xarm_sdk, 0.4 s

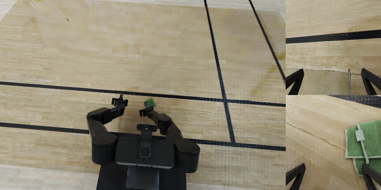R 503 32 28, 54 42 -73, 47 -87 -15, 99. L 536 277 140, 72 25 -65, 9 -96 -27, 99. Camera -117 9 1459, 48 3 -88, 9 -100 1
right.set_servo_cartesian([502.7, 31.6, 28.2, -168.5, -42.1, 20.8])
right.set_gripper_position(839)
left.set_servo_cartesian([536.5, 276.8, 139.7, -157.7, -45.3, -10.9])
left.set_gripper_position(840)

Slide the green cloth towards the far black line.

right.set_servo_cartesian([502.6, 36.8, 29.7, -168.6, -42.0, 21.5])
right.set_gripper_position(843)
left.set_servo_cartesian([536.5, 276.7, 139.7, -157.7, -45.3, -11.0])
left.set_gripper_position(841)
